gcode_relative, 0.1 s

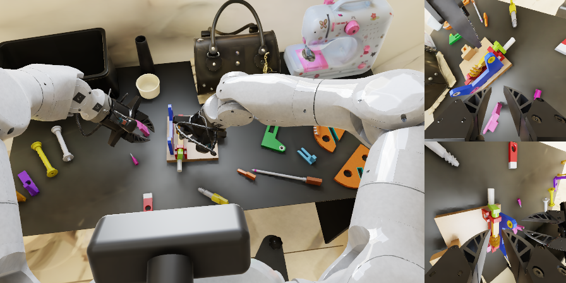R 477 8 93, 16 48 -86, 6 87 50, 22. L 503 119 74, 3 -57 -82, -73 55 -41, 33. Camera 0 -27 856, 51 -4 -86, -7 -100 0

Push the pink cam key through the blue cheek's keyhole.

T1 G91 G1 X0.0 Y0.0 Z0.0 A0.0 B0.0 C0.0 S21.5
T2 G91 G1 X8.7 Y6.8 Z-0.6 A6.8 B3.9 C11.9 S38.0
